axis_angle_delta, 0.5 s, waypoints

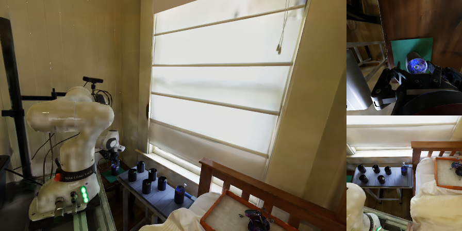R 260 548 -204, 2 -2 -100, -17 99 -3, 86. Camera -13 -613 556, 59 78 -22, 81 -58 7

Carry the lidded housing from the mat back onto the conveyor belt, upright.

position: 0.2 0.9 -1.1; rotation: 0.81 0.58 -0.10 1.5; gripper: 4.1
